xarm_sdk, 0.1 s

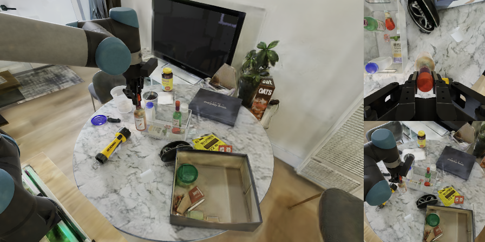R 481 -5 313, -1 0 -100, -93 -38 1, 22. Camera 122 -470 729, 60 41 -68, 60 -80 4
arm.set_servo_cartesian([481.1, -4.7, 312.9, 179.5, 0.1, -67.8])
arm.set_gripper_position(217)

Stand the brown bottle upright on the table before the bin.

arm.set_servo_cartesian([449.2, -14.0, 224.3, 179.6, 0.1, -67.7])
arm.set_gripper_position(1)
